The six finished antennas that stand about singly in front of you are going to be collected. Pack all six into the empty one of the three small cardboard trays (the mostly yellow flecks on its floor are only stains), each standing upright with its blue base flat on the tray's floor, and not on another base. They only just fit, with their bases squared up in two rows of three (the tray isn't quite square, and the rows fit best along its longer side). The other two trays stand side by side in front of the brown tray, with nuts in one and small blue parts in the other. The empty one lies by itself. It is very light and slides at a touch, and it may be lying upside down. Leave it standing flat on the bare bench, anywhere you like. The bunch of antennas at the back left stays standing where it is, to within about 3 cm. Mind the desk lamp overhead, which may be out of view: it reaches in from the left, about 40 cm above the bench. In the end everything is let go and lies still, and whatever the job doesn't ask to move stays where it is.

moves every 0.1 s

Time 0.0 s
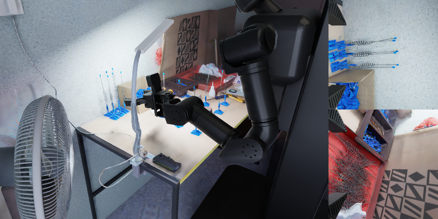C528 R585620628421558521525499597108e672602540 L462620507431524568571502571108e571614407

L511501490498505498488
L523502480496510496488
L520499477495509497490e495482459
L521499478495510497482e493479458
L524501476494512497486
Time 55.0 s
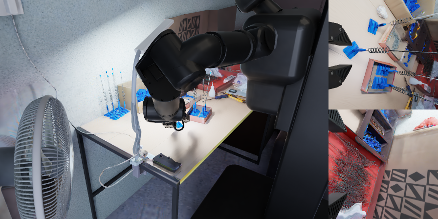C528 R585620628421558521525499597108e672602540 L517642489518564575598494482039e506542381

L491501494499502501500
L493501495
L494501495500501500500
L494501495500502500500
L494501496
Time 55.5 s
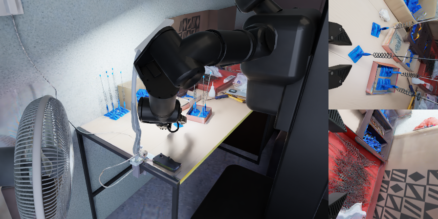C528 R585620628421558521525499597108e672602540 L513642487520564574598495479039e506540381

L494501496
L497501497
hold
hold
hold
L504504514500501500494
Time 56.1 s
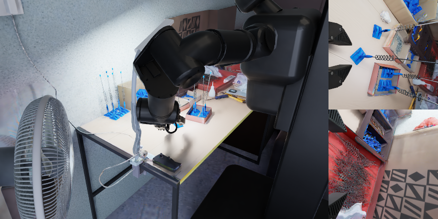C528 R585620628421558521525499597108e672602540 L512643486520565574598495479039e506542381

L507507526500501500494
L507500526502501500495
L507497523503501500491
L507499521502501500493
L507497520502500500495
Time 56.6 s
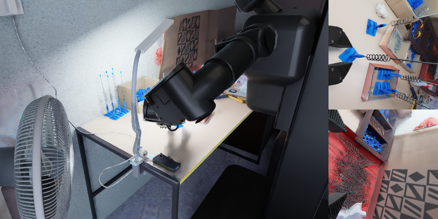C528 R585620628421558521525499597108e672602540 L515647496520565574597495478029e513561377

L505496516
L505496513501501500495
L506497511501501500495
L506496511
L506498510
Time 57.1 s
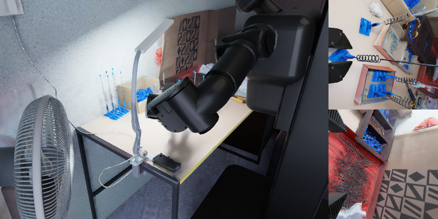C528 R585620628421558521525499597108e672602540 L516647501520564574597496478025e516568378

L505497507
L505497507
L505498508
L506497507
L505496505501501499476
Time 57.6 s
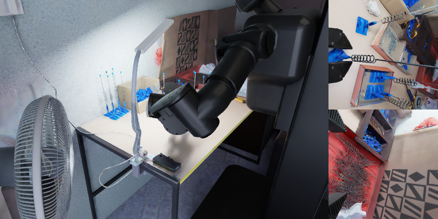C528 R585620628421558521525499597108e672602540 L516647503520564574597496478021e517572379

L504497503500501499476
L503498502500500500484
L503498502501500500493
L504498501501501500493
L502498501500500500493
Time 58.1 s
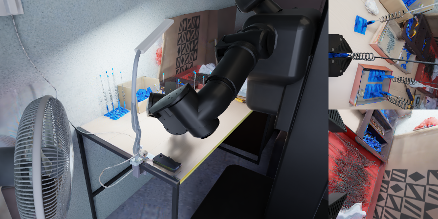C528 R585620628421558521525499597108e672602540 L517647504520564574597496477008e517572379

hold
hold
hold
hold
L500487500
L500474500
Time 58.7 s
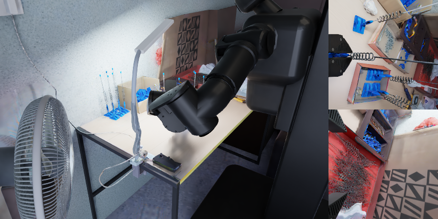C528 R585620628421558521525499597108e672602540 L517643504520564574597495478008e515569378

L502468501500497501493
L506469501500493501493
L513482502500489500493
L517496502500486500493
L519502501500486498493
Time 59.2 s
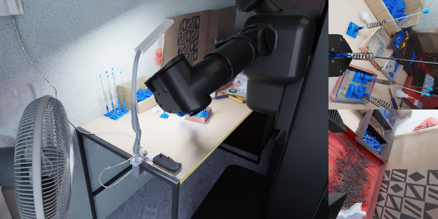C528 R585620628421558521525499597108e672602540 L519633505505564577600497496008e511555378

L518502500499489498493
L514501501500490499493
L509500501500495499493
L509501500500496498493
L506500501500493499493
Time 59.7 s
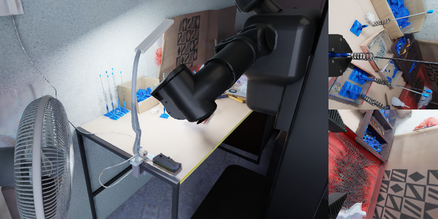C528 R585620628421558521525499597108e672602540 L524633506493564577599496511008e513560377

L511500501500492499493
L511500501500492499493
L508500501500495499493
L505501501
hold
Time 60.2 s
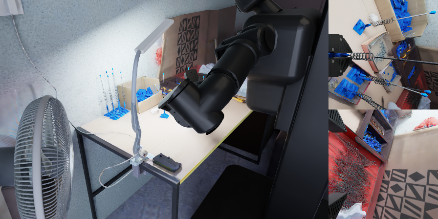C528 R585620628421558521525499597108e672602540 L527633506486564575597496522008e519569376

hold
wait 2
L509500510500496500493
L518501520500492500493
L525498526502492499493
L523498525501492499493
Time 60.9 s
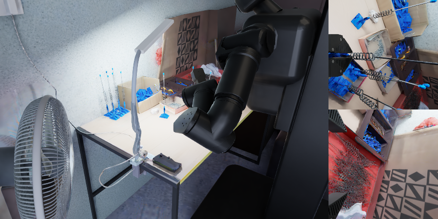C528 R585620628421558521525499597108e672602540 L532634512478564573595497532008e528587380

L514500523501495499493
L505500522
L496513511
L496520502
L498517498
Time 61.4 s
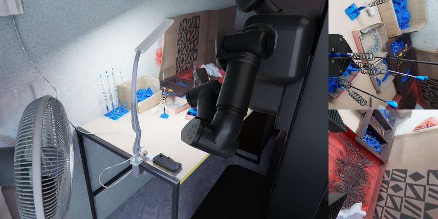C528 R585620628421558521525499597108e672602540 L535636520475563574593496535008e534599388

L497516497
L495516498
L496517497
L497514497
L497512498
